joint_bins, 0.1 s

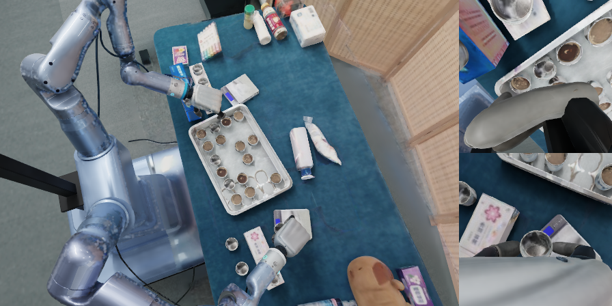R joints 45 -70 -2 -71 -88 41 21, 461 -271 79, -17 30 -94, 86 51 1, 39, tips -11 98 114, -26 132 141, -31 77 83, -45 60 77, -63 68 61. L joints -50 -67 -1 -123 39 59 53, 351 184 108, -13 -25 -96, 89 -45 0, 55, tips 15 88 126, 28 135 140, 32 74 89, 50 64 80, 65 80 68. Camera 286 -269 1062, 9 29 -95, 95 -30 0

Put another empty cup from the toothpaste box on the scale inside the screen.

132 121 128 141 127 124 136 54 128 128 128 128 128 128 128 128 128 128 128 128 128 128 128 133 140 129 126 141 119 119 178 128 128 128 128 128 128 128 128 128 128 128 128 128 128 128
